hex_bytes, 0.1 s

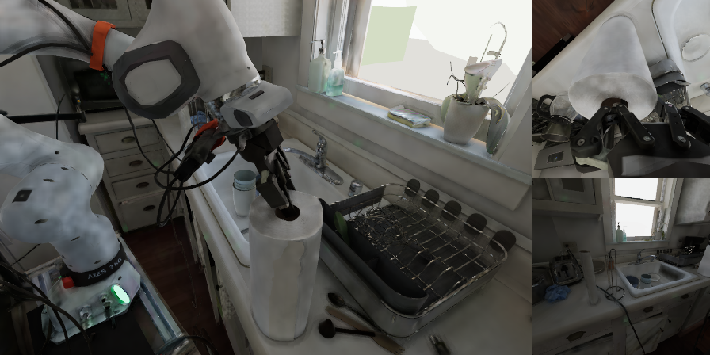R 45 289 369, 43 90 -6, 13 0 99, 46. Camera 559, 0 54 84, 100 -1 0

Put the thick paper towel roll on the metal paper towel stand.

7B881B74E7EF7FC7EEEC3
